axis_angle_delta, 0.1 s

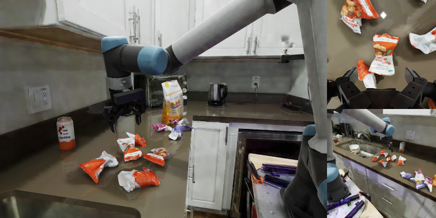R 582 -6 120, 6 -26 -96, 58 80 -17, 85. Camera 237 513 321, 35 -91 -21, -93 -36 1

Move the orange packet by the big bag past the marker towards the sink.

position: 0.1 0.1 0.2; rotation: -0.28 -0.89 0.35 0.2; gripper: 8.5
